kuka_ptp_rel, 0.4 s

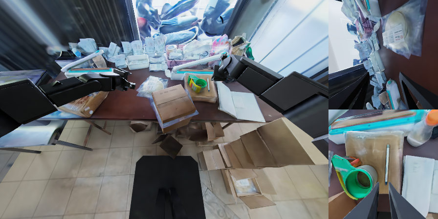R joints -53 36 59 -71 -70 -32 61, 693 -288 159, 36 7 -93, -9 -99 -11, 19. L joints 55 -49 -78 85 -15 -18 -12, 670 237 181, 75 -34 -57, -52 24 -82, 61. Torso joints 44. Base. Camera 219 23 596, 50 1 -87, 1 -100 0

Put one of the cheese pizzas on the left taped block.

R: PTP_REL {A1 4.32, A2 6.82, A3 -0.06, A4 -17.36, A5 2.16, A6 -4.33, A7 -0.74}
R: GRIP(20.1)
L: PTP_REL {A1 -0.75, A2 7.05, A3 -0.29, A4 -6.24, A5 -1.90, A6 2.55, A7 -0.80}
L: GRIP(61.7)
